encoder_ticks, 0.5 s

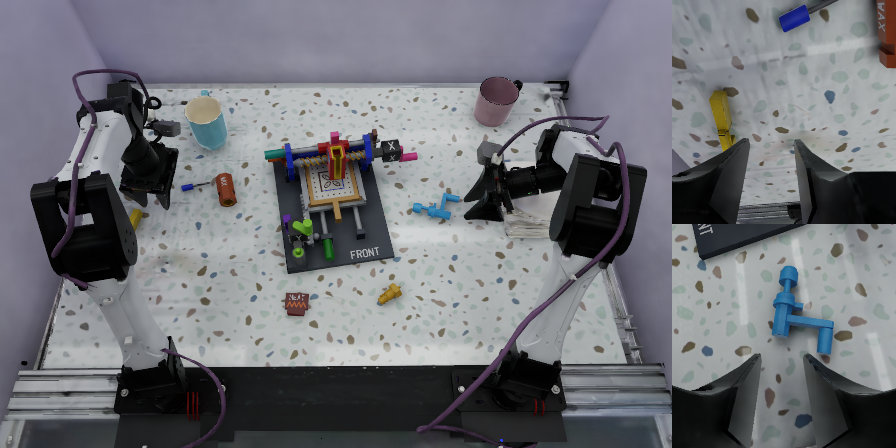R joints -16 124 88 -74 -59 -107, 366 -270 52, 6 88 -48, 99 -12 -11, 42. L joints 9 113 93 -63 2 18, 363 373 82, 12 -1 -99, -15 -99 -1, 41. Camera -168 10 949, 48 0 -88, -1 -100 0
1869,3462,3045,1210,1375,836,42,2152,3335,3107,1330,2067,2253,41

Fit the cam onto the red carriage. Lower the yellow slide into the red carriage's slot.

1869,3462,3045,1210,1375,836,42,2226,3457,3286,1241,2045,2366,40
